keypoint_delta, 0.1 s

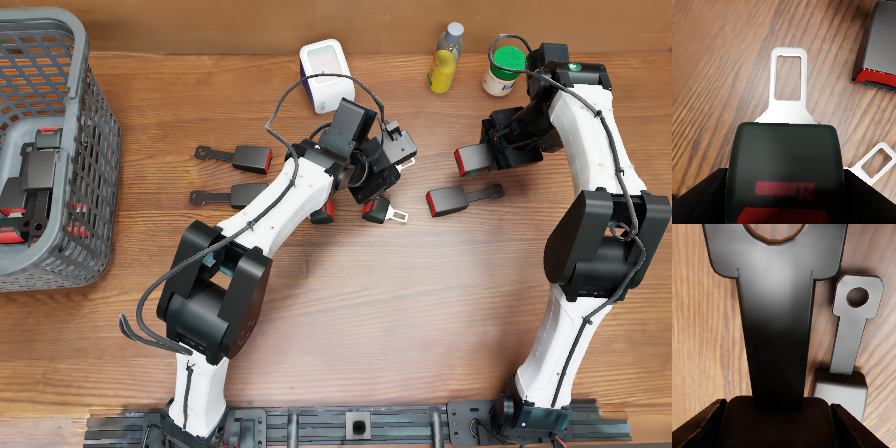R 296 793 434, -20 98 8, 24 13 -96, 47. L 91 795 398, 50 80 33, 48 7 -87, 50. Camera 888, 1 94 35, 100 -1 0

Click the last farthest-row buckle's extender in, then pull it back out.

R478511535497500481488496514 L493517539506485518527489483
